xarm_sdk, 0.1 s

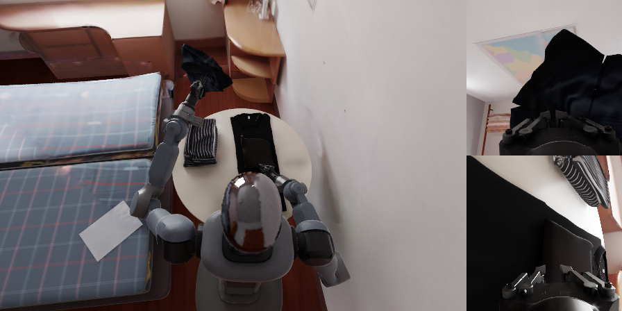R 479 -104 34, 71 46 -54, 57 7 82, 21. L 723 180 479, 90 -38 22, 24 1 -97, 9. Camera -128 34 1257, 48 1 -88, 2 -100 0
right.set_servo_cartesian([478.6, -103.9, 33.7, 123.4, -12.1, 115.0])
right.set_gripper_position(176)
left.set_servo_cartesian([722.8, 179.6, 478.6, -77.3, 5.7, -111.4])
left.set_gripper_position(78)

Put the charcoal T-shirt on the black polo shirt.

right.set_servo_cartesian([477.7, -103.4, 36.4, 123.1, -12.0, 115.2])
right.set_gripper_position(178)
left.set_servo_cartesian([722.8, 179.3, 478.9, -77.2, 5.7, -111.3])
left.set_gripper_position(0)
